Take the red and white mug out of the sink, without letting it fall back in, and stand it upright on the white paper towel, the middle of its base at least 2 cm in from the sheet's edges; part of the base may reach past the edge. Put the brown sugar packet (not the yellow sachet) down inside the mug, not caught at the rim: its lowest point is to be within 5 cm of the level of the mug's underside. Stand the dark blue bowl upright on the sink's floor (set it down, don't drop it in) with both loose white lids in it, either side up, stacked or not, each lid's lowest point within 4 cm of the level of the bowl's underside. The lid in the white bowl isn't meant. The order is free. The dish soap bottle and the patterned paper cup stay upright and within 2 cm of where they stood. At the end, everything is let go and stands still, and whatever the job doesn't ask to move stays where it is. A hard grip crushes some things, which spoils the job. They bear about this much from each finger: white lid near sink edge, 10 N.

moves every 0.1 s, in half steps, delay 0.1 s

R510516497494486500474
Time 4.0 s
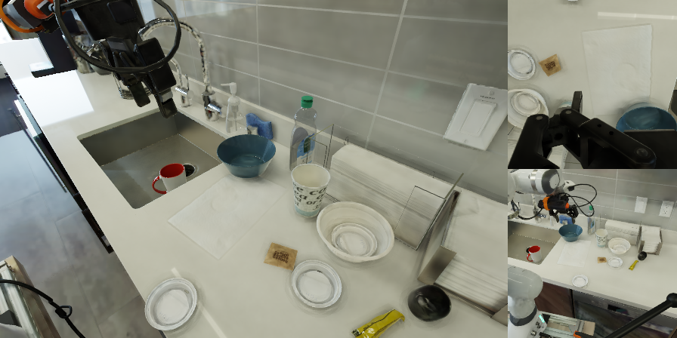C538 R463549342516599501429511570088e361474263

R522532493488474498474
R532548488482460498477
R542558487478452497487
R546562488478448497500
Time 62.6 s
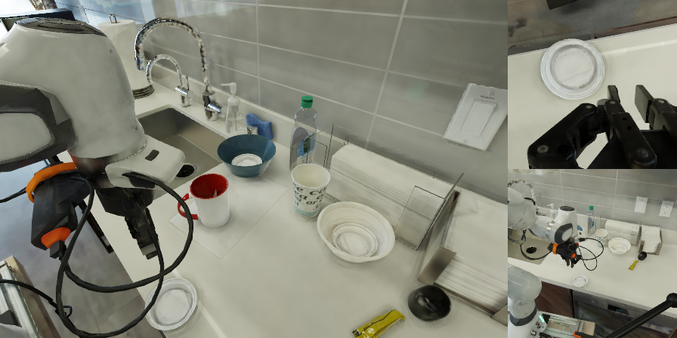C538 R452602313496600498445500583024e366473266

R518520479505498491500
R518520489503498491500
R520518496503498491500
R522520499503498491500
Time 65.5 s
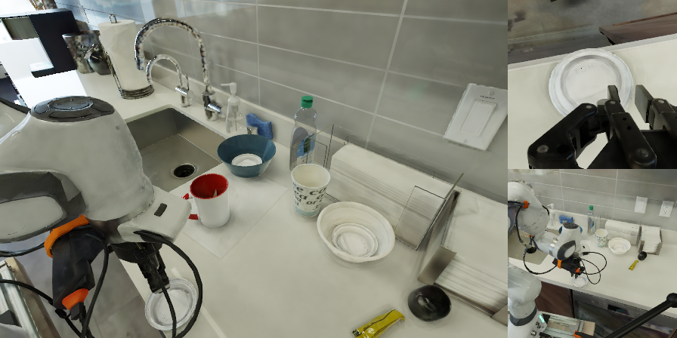C538 R455618309499600500444499583024e380471274

R492524512
R492524510
R492522510
R492516510
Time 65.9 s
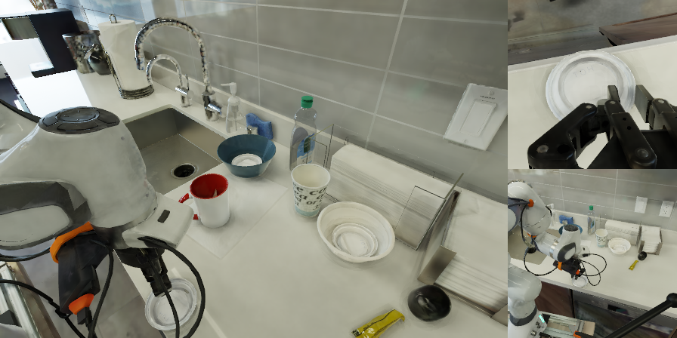C538 R455621309499600500444499583024e384471276

R492510510
R492506510
R494502511
R495502509
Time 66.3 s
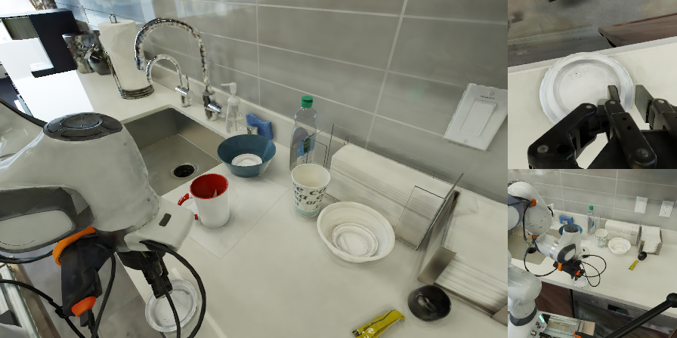C538 R455622310499600501444499583024e385471277

R496500505
hold
hold
hold
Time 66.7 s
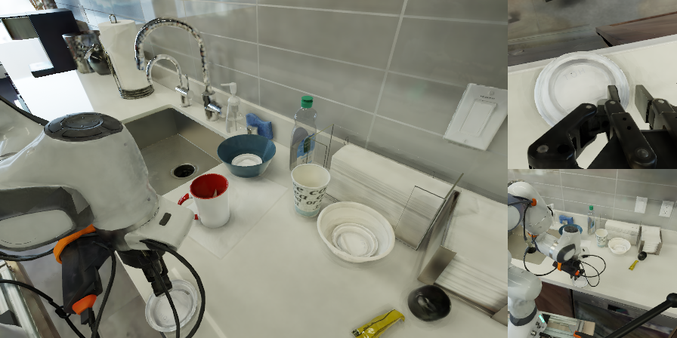C538 R454623310498600501445498583024e386471277

R501502498
R504504495
R504504495
R503504497
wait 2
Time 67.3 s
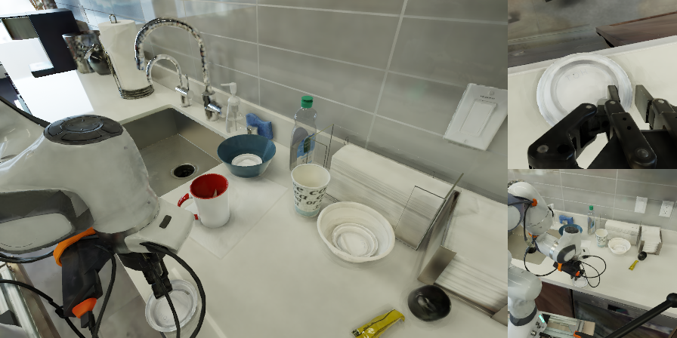C538 R455623310498600502445498583024e386471277

hold
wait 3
R500500500500500500487
R500500500500500500487
R502500501500500500490
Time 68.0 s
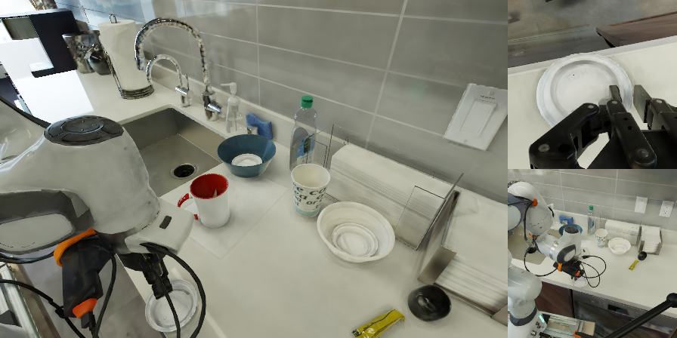C538 R455623310498600502445498583012e386471278

hold
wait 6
R501504498
R503506497
R504510495
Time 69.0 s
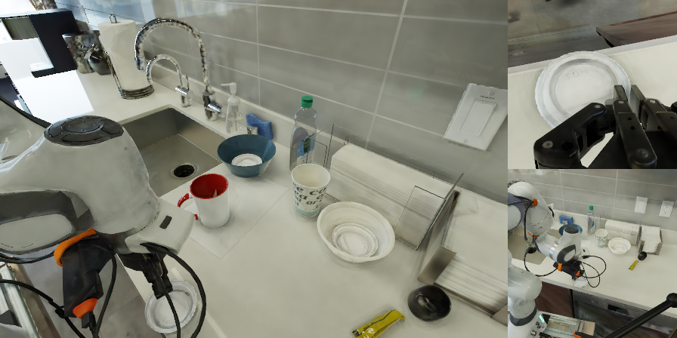C538 R455623310498600502445498583011e386471278

R502512494
R502512494
R500512494
R498512493
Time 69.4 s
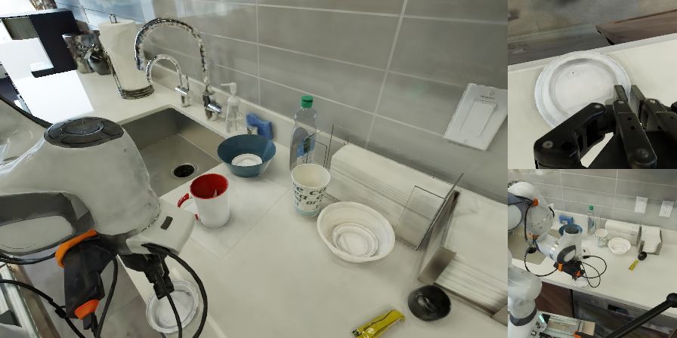C538 R456623310499600502445497583011e387471278

R498512493
R496512492
R496512492
R496512492
R496512492
R496512492
R496512492
R496512492
R496512492
R496512492
R496486492
R496462492
R497418501
R499374510
R507350542498492499500
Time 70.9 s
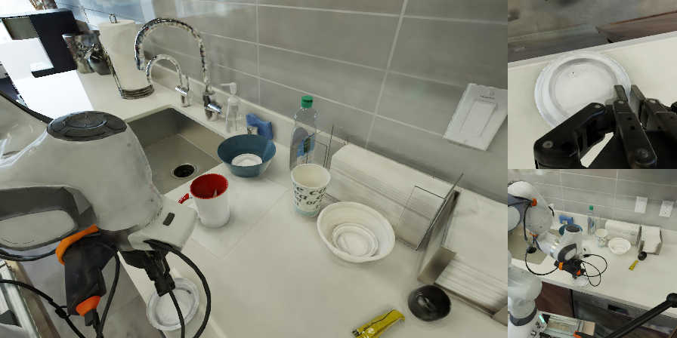C538 R456618311497600502444496582011e383471275

R513344568499484497500
R515358592497476497500
R517378610496474499500
R521394619496472501500
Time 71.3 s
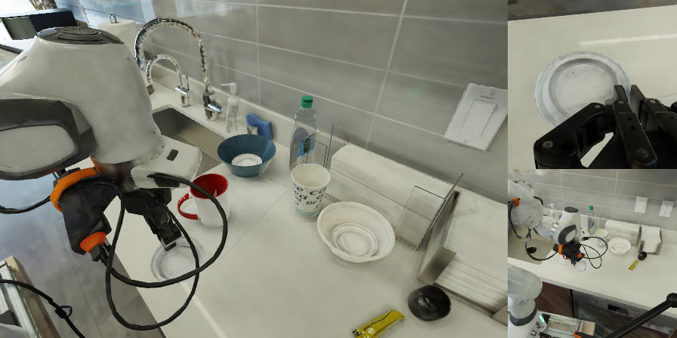C538 R460598324499600504434497575011e374471269

R526404623495472502500
R526424610494474504500
R526442596492476504500
R528456586492478506500
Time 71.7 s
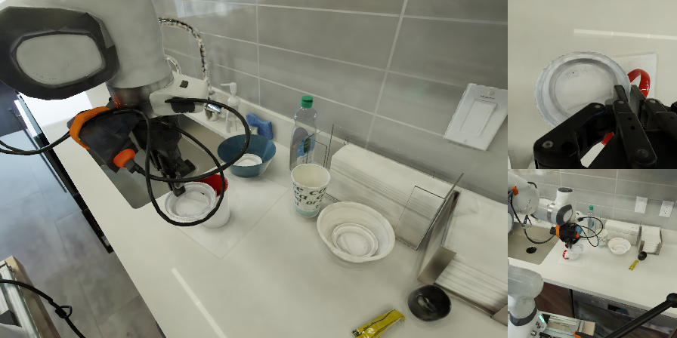C538 R463585343500600505424497565011e377471272

R522470560492484506500
R521476562492484506500
R522480567492482504500
R524478578492480504500
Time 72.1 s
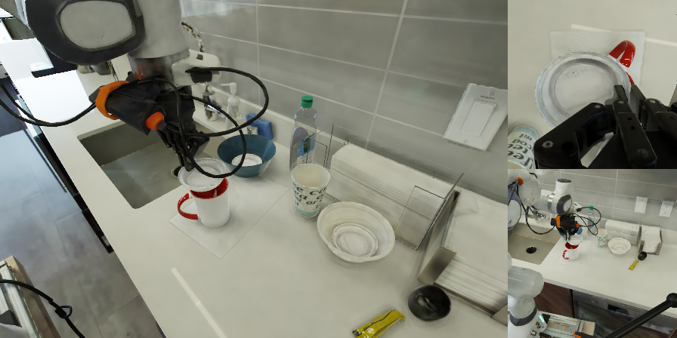C538 R467581354499600504419497558011e383471279

R518482565492484504500
R521490568492484504500
R522498571492482504500
R525500581494480504500
